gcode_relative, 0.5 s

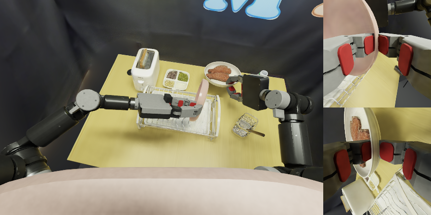R 613 -378 132, 71 15 -69, -67 -14 -73, 7. L 386 -159 272, 9 -96 -28, -81 -23 53, 9. Base. Head 0 62. Camera 79 2 843, 48 0 -88, 0 -100 0

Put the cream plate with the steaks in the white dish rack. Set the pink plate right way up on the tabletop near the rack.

T1 G91 G1 X-14.1 Y21.0 Z91.3 A0.1 B-0.2 C3.4 S6.5
T2 G91 G1 X-25.8 Y44.3 Z-13.5 A8.5 B-20.1 C-16.9 S8.8
